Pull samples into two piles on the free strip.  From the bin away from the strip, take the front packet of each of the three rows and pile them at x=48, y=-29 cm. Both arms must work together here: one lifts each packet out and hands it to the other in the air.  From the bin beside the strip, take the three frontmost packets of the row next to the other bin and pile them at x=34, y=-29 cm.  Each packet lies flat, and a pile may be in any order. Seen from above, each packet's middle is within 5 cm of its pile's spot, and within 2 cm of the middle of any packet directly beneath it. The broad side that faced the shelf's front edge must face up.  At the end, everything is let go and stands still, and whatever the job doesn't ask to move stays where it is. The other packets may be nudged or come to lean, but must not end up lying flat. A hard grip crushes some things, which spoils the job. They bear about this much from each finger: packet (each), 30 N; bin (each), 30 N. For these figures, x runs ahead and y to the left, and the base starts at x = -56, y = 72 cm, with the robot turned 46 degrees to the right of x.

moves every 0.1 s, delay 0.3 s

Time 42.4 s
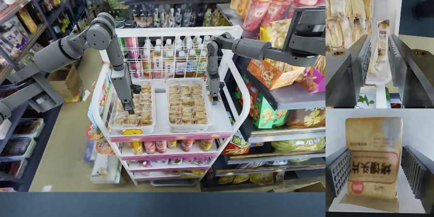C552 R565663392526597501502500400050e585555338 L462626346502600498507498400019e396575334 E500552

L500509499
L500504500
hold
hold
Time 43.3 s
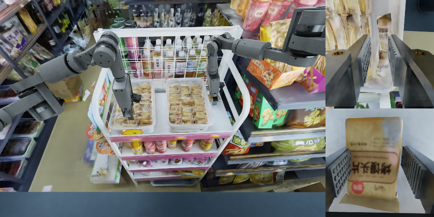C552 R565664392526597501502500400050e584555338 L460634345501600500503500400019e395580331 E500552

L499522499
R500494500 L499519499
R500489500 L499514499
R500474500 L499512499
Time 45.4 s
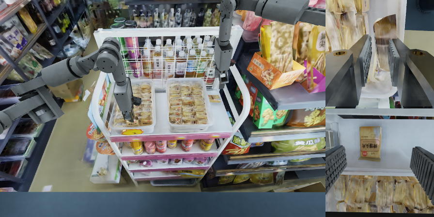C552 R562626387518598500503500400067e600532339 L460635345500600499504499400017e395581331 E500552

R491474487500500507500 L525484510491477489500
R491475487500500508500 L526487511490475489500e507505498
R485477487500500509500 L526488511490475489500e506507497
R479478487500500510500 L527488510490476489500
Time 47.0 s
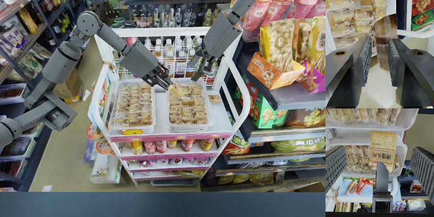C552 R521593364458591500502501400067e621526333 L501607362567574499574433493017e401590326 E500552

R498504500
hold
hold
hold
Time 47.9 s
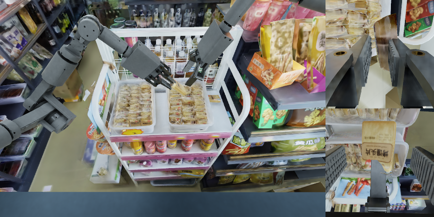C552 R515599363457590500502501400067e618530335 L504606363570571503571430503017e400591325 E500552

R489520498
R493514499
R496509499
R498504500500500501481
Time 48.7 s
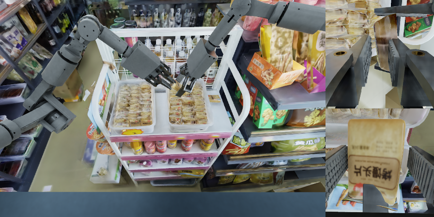C552 R508613363456590500502501400056e612537337 L504606363570571503571430503017e400591325 E500552

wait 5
L500500500500500500511
L500499500500500500511
L500499500500500500509
hold
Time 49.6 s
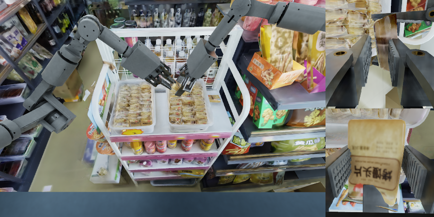C552 R508613363456590500502501400050e612538337 L504606363570571503571430503017e400591325 E500552

hold
hold
hold
R502501500 L498497500
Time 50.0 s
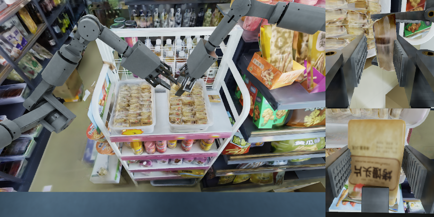C552 R508613363456590500502501400050e612538337 L504606363570571503571430503026e400591325 E500552

R504503500 L495496500
R516509505500500496500 L488489500501501500500
R527514510500500493500 L481482499
R540516518500500487500 L476486497503506503494
R551518525501500481500 L472492495505512505494
R554517528501500479500 L471502493507518507495
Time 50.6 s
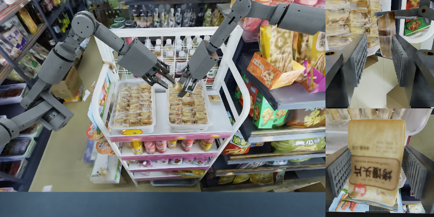C552 R511615363458591499503500400050e613538336 L501604362570571502571430502026e398590326 E500552

R554515529501500478500 L471511491509523510500
R555515530501500478500 L471515490510524511500
R554515530501500478500 L472515490510524511500
R547520527501501481500 L472516490510524511500
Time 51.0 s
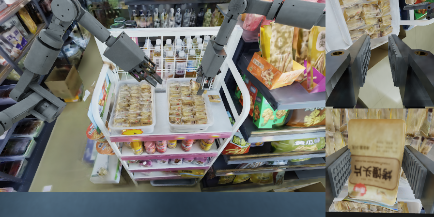C552 R537624374488599500502500400050e608535337 L488601359563577494575437478019e392584330 E500552

R540525524500500484500 L472516490510525511500
R526536518500500490500 L472516489509525511500
R511545511500500496500 L472516489510524511500
R506547504 L472516490510524511500
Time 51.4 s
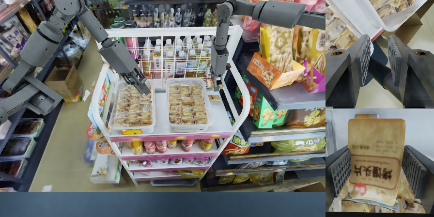C552 R560632387519598501502501400050e597536339 L475609354545588486568456441019e390579333 E500552

R502545500 L471517490510525511500
R499534498 L471517490510525511500
R500524498 L472516489510525512500
R500514499 L475518490509522510500
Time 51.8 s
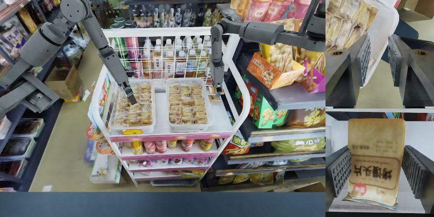C552 R565647392526597501503501400050e589545339 L464615350526595486549474417019e389576334 E500552

R500508499 L477520492507520509500
R500503499 L484523494504513506500
R500501499 L492524496503506503500
L496520498501503502500
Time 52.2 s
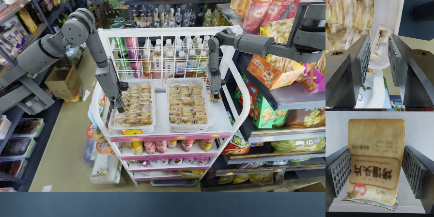C552 R565659392526597501502500400050e586552338 L452623346507600496516494401019e386577333 E500552

L499516499
L500509499e500509495
L500504499e501507496
L501502499
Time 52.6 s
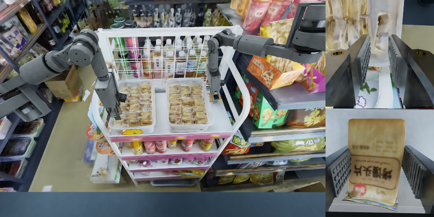C552 R565660392526597501503500400050e586552338 L447633345500600500503500400019e384581331 E500552

hold
hold
hold
R500499500500500500519 L500505500
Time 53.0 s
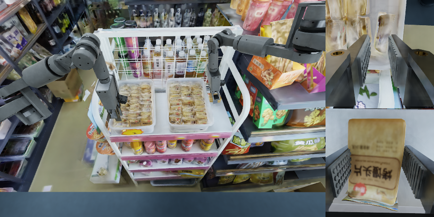C552 R565660392526597501503500400050e586552338 L447635344500600500503500400019e384583329 E500552

R500499500500500500519 L500511501
R500499500500500500514 L500517500
L500521500
R500496500 L500518499
R500492500 L500513499
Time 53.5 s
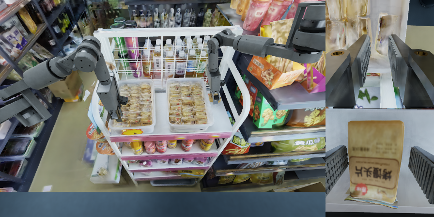C552 R565660392526597501503500400066e586552338 L447638345500600500503500400019e383584329 E500552

R500479500 L500512499
R500467501 L499511499
R500455502 L499509499
R500447502 L500506499
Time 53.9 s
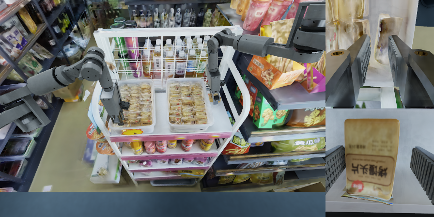C552 R565659391526597500503499400067e586552338 L447644345500600500503500400019e382587326 E500552

R500456503 L500503500500500500495
R500468502 L500501500500500500495
R500483501
R500495501
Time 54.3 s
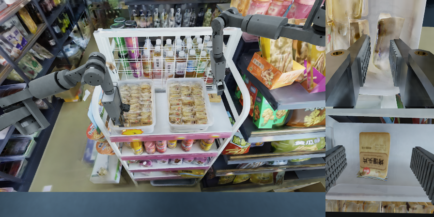C552 R565639391526597500503499400067e591540339 L447648345500600500503500400019e382589325 E500552

hold
hold
hold
R498496497 L500494500
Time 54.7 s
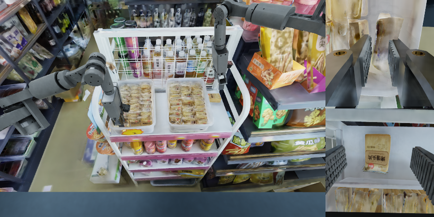C552 R565633391526597501503500400067e592536339 L447648345500600500503500400017e382589325 E500552

R497492495500501502500 L500489500
R494485493500500505500 L500472500
R493479490500500507500 L501456500
R492475488500500508500 L508452503499496497500
R493474488500500508500 L513452506497491495500
R492474488500500507500 L522465508495485493500
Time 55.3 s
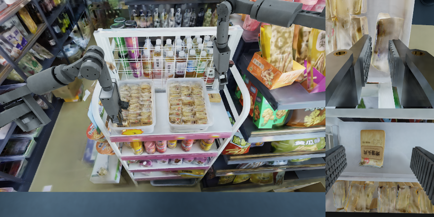C552 R562629388521598500503499400067e597533339 L447641344499600499503499400017e383586327 E500552

R492474487500500507500 L530478511493479491500
R491474487500500508500 L532484510491476489500
R491474488500500508500 L534487511490475489500
R485477487500500509500 L534488511490476489500e514506498
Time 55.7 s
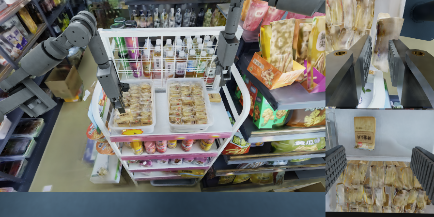C552 R558618382509600500503499400067e607527337 L454624347508599494521492403017e388578332 E500552

R480479486500500510500 L534487511490476489500
R473481485500500512500 L535487511490475488500
R467483485500500513500 L534488511490475489500
R465483485500500513500 L533488511490476489500
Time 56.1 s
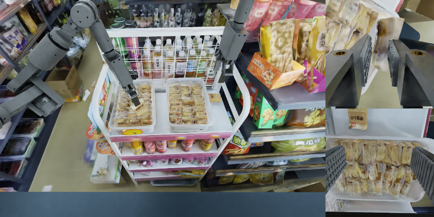C552 R553609377498600499503499400067e614523335 L467619351526596487549475417017e393579333 E500552

R465484484499500513500 L533488511490476489500
R464484484499500513500 L533489510490475489500
R465485484500500513500 L533489511491475489500
R469490486500500510500 L531489510491477489500
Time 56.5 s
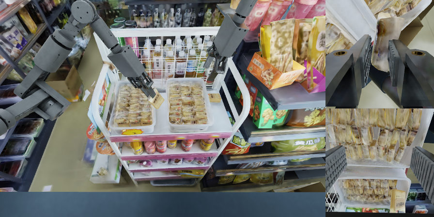C552 R539600371478598500503501400067e619522333 L483613356547587487571454446017e396583331 E500552

R474495489500500508500 L530490509491478490500
R481504493500500505500 L522493506494485493500
R488512496499500502500 L514495503496491495500
R492511499 L507497502498495498500e495498501
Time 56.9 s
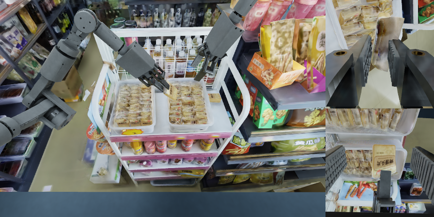C552 R522594364459591500502501400067e621525333 L499608362566575498575434489017e400590326 E500552

R496508499 Le491494505
R498503500
hold
hold
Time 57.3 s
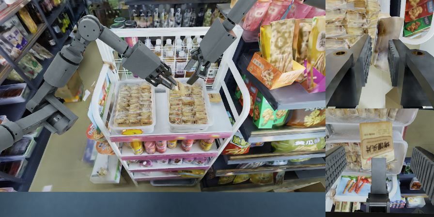C552 R517597363455589499502500400067e620528334 L504606363570571503571430502017e401592324 E500552

hold
R497506499
R493512499
R488519499
R485525498
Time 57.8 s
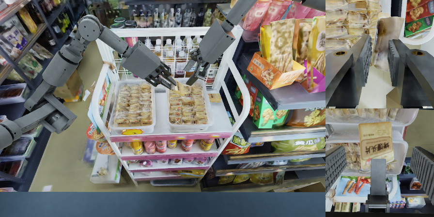C552 R517598363455589499502500400067e620528334 L504606363570571503571430502017e401591325 E500552

R487524497
R489520498
R492514499
R495509499
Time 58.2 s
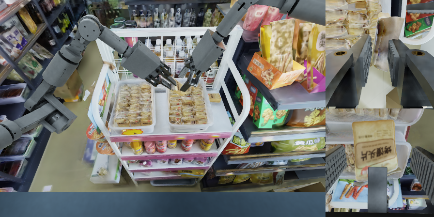C552 R512605363455589500502501400067e616533335 L504606363570571503571430502017e400591325 E500552

R498504500500500500481
R500500500500500500481
R500500500500500500487
hold
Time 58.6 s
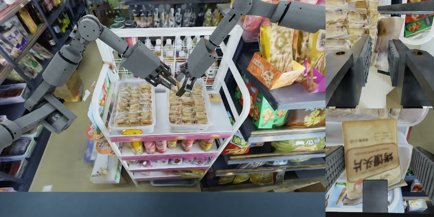C552 R508612362455589499502500400067e613537336 L504606363570571503571430502017e400591325 E500552

hold
hold
hold
hold
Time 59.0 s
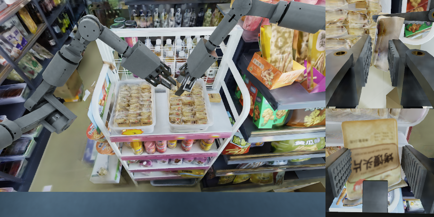C552 R508612362455589499502500400050e613537337 L504606363570571503571430502017e400591325 E500552

hold
hold
L500500500500500500509
L500500500500500500509
L500500500500500500507
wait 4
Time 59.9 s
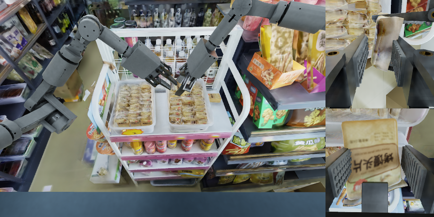C552 R508612362455589499502500400050e613537336 L504606363570571503571430502024e400591325 E500552

R503502500 L498497500
R506504500 L495495500
R520510507500500495500 L488488500
R533516513501500490500 L483483499500501500500
R546518522501500484500 L485486499504507501500
R555518529500500479500 L489491498507512502500e490487509
R557516532501501477500 L498500496510518502500
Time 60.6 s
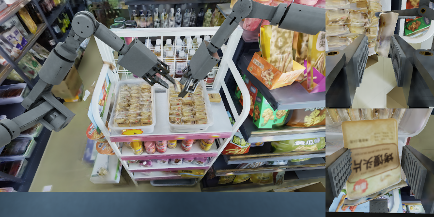C552 R514617364460592499503500400050e613537336 L500603362570571502571430502024e398590326 E500552

R558517531501500476500 L504509496513523503500
R557518532501500476500 L507513495513524504500
R555518532501500477500 L508513495513525505500
R542527526501500483500 L509513495513525505500
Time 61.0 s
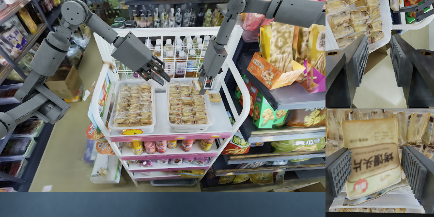C552 R540625376492600500502500400050e607534338 L497600361568573496570433475024e396585329 E500552

R531536521500501488500 L509513495513525504500
R517542513500500494500 L509513495513525504500
R505548505 L509513495514525504500
R502538500 L509513495514525504500
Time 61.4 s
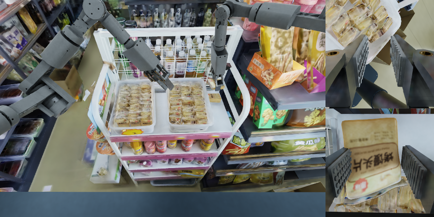C552 R562635389522597501502501400050e595536339 L501607359560579487556447437024e402579332 E500552

R500527499 L509513495513525504500
R500517499 L509514494513525504500
R500508498 L509514494514525504500
R500503499 L509513495514526504500
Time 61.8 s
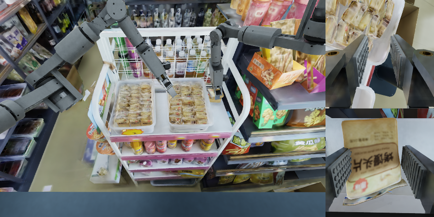C552 R566651391526597501502500400050e589546339 L504612357550585483532464412024e409574333 E500552

Re495501500 L508513495513526504500e516485501
L508515496512522504500e512489500
L506518497512519504500
L504521497507513502500
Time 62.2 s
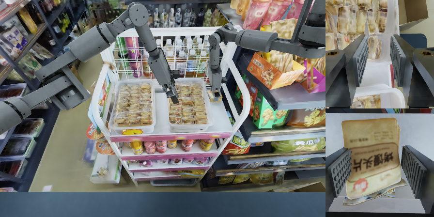C552 R565655391526597501502500400050e587549339 L508619354537591484490487401024e418570333 E500552

L502523498503507501500
L500520499501503501500
L500515499e496500501
L500509500e495496503
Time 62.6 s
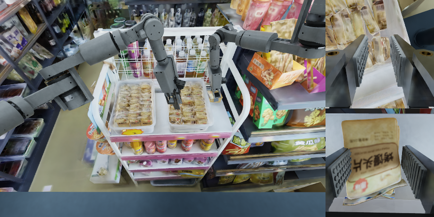C552 R565656391526597501502500400050e587549339 L510626353531595489467500406024e422568332 E500552

L497505501
hold
hold
hold
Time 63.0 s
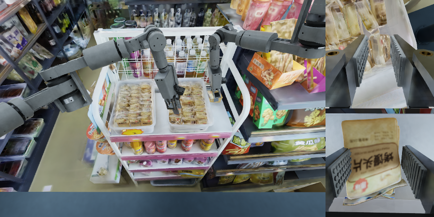C552 R565656391526597501502500400050e587549339 L510634352529595489464500407024e422569332 E500552

hold
R500499500500500499519 L501506500500499500500
R500499500500500499519 L502511499
R499499500500500500514 L502517498500498500500
L502522498500497500500
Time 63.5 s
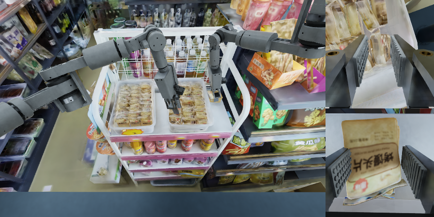C552 R565656391526597501502500400050e587549339 L510634353529595489465500406024e422569332 E500552

R500491500 L500520498e497504499
R500483500 L500516498e497500501
R500466501 L498514499
R500450501 L498512496
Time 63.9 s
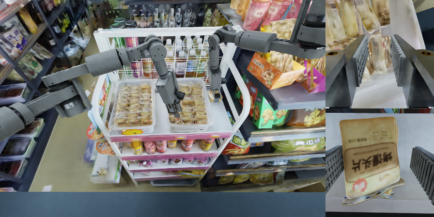C552 R565655391526596501503500400067e587548339 L512641352530595490467500406024e421573330 E500552

R500454503 L498512495
R500464503 L498512496
R499481501 L499510496e496499502
R500495501 L499507497e496496503
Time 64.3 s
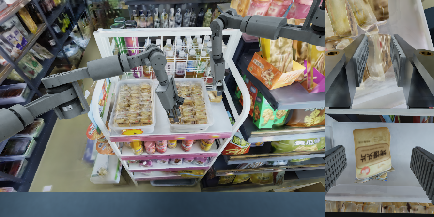C552 R565642390527596500503499400067e590541339 L511646351530595490468500405024e420575330 E500552

L497504499501500501490
L499501498500500500490
L500500499500500500493
hold
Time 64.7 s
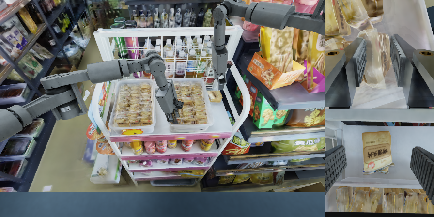C552 R564632391526596501503500400067e591535339 L510651349530595490468500405023e419575330 E500552

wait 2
R498496498500500501500 L500495500
R497492496500500503500 L500489500
R495485492499500505500 L500473500
R493479489499500507500 L500459500
